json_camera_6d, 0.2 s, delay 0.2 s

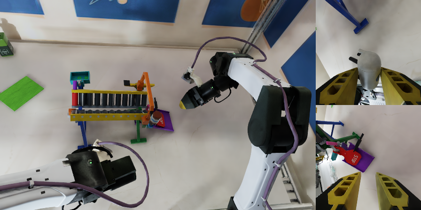R 96 0 756, -72 46 52, 49 -19 85, 30. L -215 205 581, -40 21 89, 81 54 24, 42. Camera 699, 12 -53 -84
{"right": {"position": [0.096, 0.000, 0.756], "rotation": [-0.493, -0.865, 0.093, 0.493, -0.189, 0.849], "gripper": 0.030}, "left": {"position": [-0.215, 0.205, 0.581], "rotation": [0.426, -0.817, 0.388, 0.809, 0.536, 0.240], "gripper": 0.042}}

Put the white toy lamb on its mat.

{"right": {"position": [0.065, -0.011, 0.752], "rotation": [-0.304, -0.895, 0.327, 0.392, 0.195, 0.899], "gripper": 0.029}, "left": {"position": [-0.263, 0.196, 0.572], "rotation": [0.171, -0.949, 0.264, 0.938, 0.238, 0.251], "gripper": 0.038}}
